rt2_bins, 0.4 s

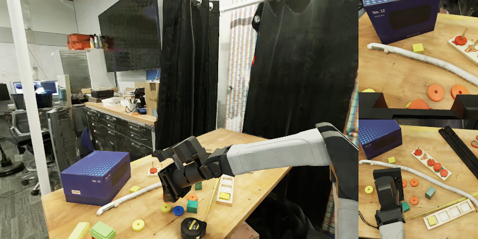R 464 130 49, 80 15 -58, 18 -98 0, 32. Camera 66 440 447, 71 -66 -25, -69 -73 -4

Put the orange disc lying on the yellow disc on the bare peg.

0 166 105 137 130 119 106 183
